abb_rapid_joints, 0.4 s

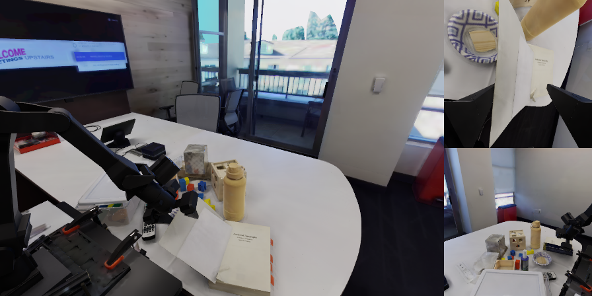R joints -27 106 45 3 6 -50, 341 -193 171, 43 -33 -84, 26 -85 46, 86. Camera -11 -532 648, 79 44 -43, 49 -87 -1
MoveAbsJ [-26.8,106.0,45.2,3.0,6.0,-50.0], vmax, fine, tool0;
g_MoveTo 86.0;

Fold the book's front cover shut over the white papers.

MoveAbsJ [-30.4,103.9,47.8,-1.2,3.2,-52.8], vmax, fine, tool0;
g_MoveTo 85.9;
